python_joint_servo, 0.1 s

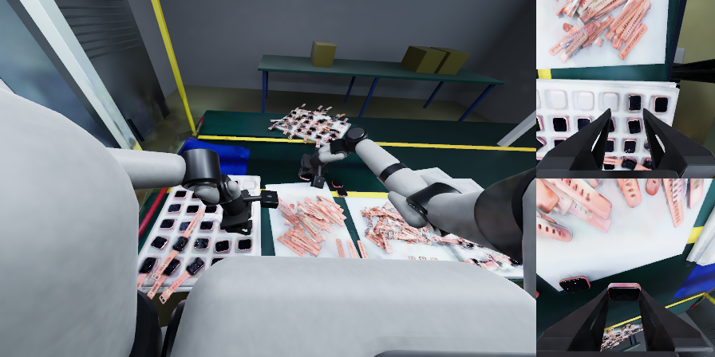R joints -34 23 -22 -75 -81 -68 -46, 585 -114 65, 21 28 -94, 2 96 29, 43. L joints -62 70 -83 -140 26 51 -30, 310 103 123, -1 -27 -96, -100 -9 3, 50. Torso joints 526. Base. Camera 60 56 567, 70 -2 -71, 1 -100 4
right.servo_j([-0.598, 0.403, -0.390, -1.314, -1.411, -1.183, -0.796])
right.gripper.move(0.043)
left.servo_j([-1.080, 1.214, -1.451, -2.438, 0.455, 0.885, -0.530])
left.gripper.move(0.050)
torso.move(0.526)
base.move(0.000, 0.000, 0.000)

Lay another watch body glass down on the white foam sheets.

right.servo_j([-0.632, 0.352, -0.414, -1.257, -1.469, -1.184, -0.846])
right.gripper.move(0.032)
left.servo_j([-1.173, 1.129, -1.555, -2.429, 0.526, 0.985, -0.443])
left.gripper.move(0.051)
